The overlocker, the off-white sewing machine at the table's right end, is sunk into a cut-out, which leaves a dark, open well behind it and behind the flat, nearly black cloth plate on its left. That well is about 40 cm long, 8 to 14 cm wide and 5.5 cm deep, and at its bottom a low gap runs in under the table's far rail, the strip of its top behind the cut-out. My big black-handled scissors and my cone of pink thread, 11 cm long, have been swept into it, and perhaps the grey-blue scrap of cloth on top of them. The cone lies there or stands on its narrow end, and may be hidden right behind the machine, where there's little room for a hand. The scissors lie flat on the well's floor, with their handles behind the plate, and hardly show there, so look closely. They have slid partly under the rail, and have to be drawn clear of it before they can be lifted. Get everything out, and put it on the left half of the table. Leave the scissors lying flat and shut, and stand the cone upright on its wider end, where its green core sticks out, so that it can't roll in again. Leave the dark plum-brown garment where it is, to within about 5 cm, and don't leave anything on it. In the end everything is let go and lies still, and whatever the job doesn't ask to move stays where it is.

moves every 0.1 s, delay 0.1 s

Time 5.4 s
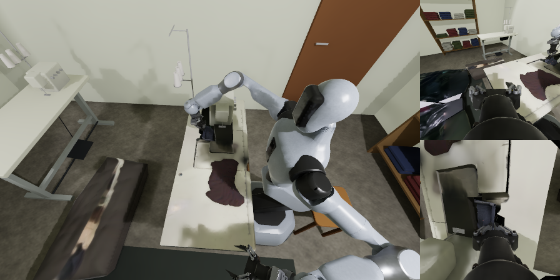C553 R485777484524597508403524507009e539650477 L517721265428559536544499590090e658688259

R501458496499500503492
R503455491497501507492e528460511
R504452486496501511492e540457517
R506450484495500513492
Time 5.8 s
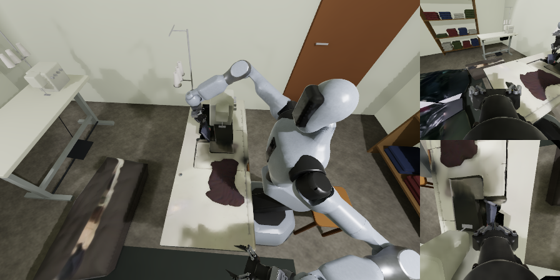C553 R485759481514599504401514508009e549637482 L517721265428559536544499590090e658688259

R506452483494500513492
R504472489497500507492
R501492496
R502501500
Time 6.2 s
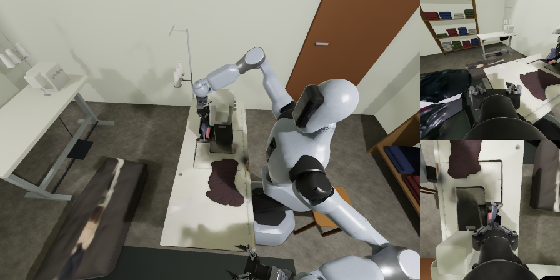C553 R487746476503600499400503508009e562628488 L517721265428559536544499590090e658688259

hold
hold
hold
hold
